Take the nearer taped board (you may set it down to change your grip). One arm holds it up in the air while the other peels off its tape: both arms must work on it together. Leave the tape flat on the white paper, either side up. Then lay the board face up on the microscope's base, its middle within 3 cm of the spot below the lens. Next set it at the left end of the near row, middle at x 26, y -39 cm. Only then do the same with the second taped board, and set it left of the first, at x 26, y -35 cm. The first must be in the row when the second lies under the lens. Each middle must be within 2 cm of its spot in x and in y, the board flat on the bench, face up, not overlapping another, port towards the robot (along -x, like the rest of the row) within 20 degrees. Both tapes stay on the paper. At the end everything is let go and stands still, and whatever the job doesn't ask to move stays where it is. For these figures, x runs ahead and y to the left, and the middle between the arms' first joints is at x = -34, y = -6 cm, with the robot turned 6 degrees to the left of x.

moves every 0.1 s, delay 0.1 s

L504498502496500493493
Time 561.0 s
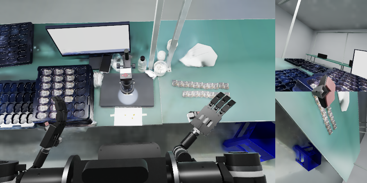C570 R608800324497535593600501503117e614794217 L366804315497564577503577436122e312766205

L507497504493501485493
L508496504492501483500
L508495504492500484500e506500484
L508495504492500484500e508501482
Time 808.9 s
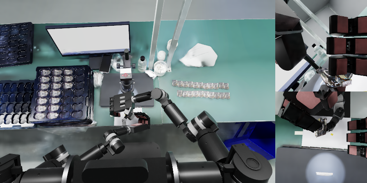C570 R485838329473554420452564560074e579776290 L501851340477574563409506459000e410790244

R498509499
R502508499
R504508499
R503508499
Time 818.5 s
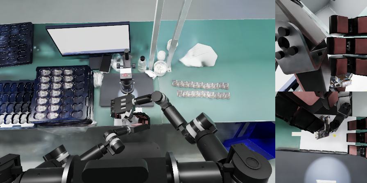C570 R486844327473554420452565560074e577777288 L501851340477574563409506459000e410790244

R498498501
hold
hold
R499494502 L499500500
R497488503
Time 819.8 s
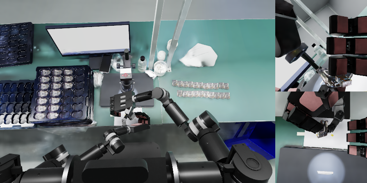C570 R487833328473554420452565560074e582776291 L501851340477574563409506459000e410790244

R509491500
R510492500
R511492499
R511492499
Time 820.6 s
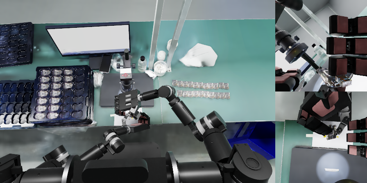C570 R495826328474554420452565560074e591777292 L500851340477574563409506459000e411790243

R512493499
R512493499
R512493499
R512493500
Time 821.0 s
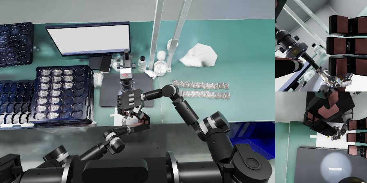C570 R500822327474554420452565560074e595778292 L500851340477574563409506459000e411790243

R512493500e506502497
R510494499e504502497
R510494499
R512494500
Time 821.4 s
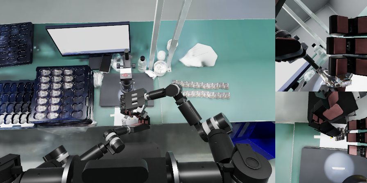C570 R505820327474554420452564560074e599778292 L500851340477574563409506459000e411790243

R512494501
R512493501
R512493500
R513494500
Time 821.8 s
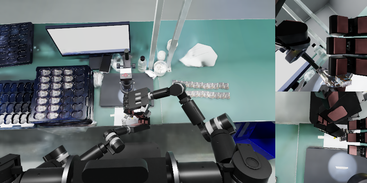C570 R510817327474554420452565560074e603778292 L500851340477574563409506459000e411790243

R512494501
R508496501
R509497500 L498500500500498499500
R512496499 L496499499499496497500
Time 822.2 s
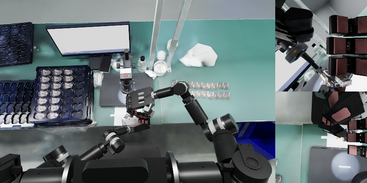C570 R514815328474554420452564560074e606778292 L500851340477574563409507459000e411790243

R513496500 L496499498499496497500
R513496500 L495499498499497497500
R513496499 L496499498499497496500
R513496499 L495499499499496496500
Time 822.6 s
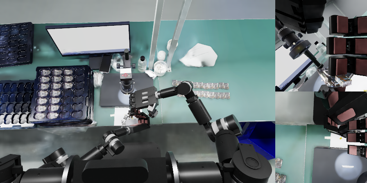C570 R520813327474554420452564560074e610778291 L499850339477576561412510454000e411790240

R514496500 L495499498499496497500
R510497500 L497499498500497498500
R510498500 L497499499499497497500
R513499499 L496499499499497496500e495502498
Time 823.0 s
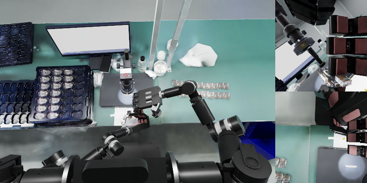C570 R525811327474554420452564560074e614778291 L497850339478578559415514449000e411791237

R514499499 L494499499499496496500
R514499499 L494499498499496496500
R514499499 L495499498499496496500
R514499499 L495500499499496496500
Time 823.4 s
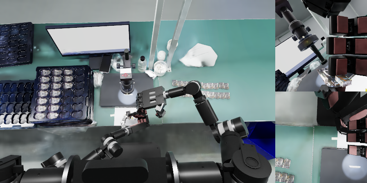C570 R531811327474554420452564560074e618778289 L495849338479580557419519444000e410791234

R510499500 L496500499500497497500
R504500500 L493499498499494494500
L488498498497490489500
L490499498498493492500
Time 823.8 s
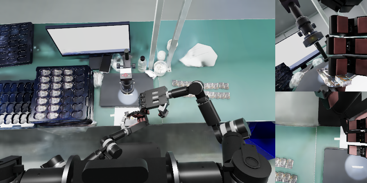C570 R534811327474554420452565560074e621778289 L492848337482582554426525437000e409791231

L490500499498493492500
L488499500498490488500
L491500500499493492500
L491501500498494492500
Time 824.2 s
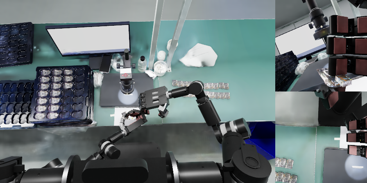C570 R534811327474554420452565560074e621778289 L488848337488586550439534428000e408792227

L488500501497491488500
L491501501498494493500
L491502502498495493500
L488501504498492489500
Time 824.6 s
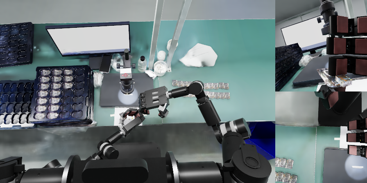C570 R534811327474554420452564560074e621778289 L484848337495588547451539422000e406793226

L490501503499494492500
L491502503498495492500
L488502505497493489500
L490501505498495492500
